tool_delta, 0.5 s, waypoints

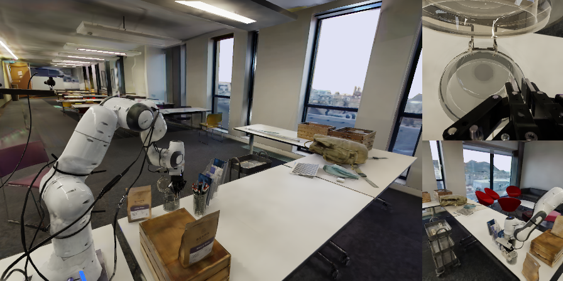R -185 647 1117, 0 100 -1, 69 1 72, 11. Camera 717, 1 26 97, 100 -3 0

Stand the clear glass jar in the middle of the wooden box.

R488491330500501495489
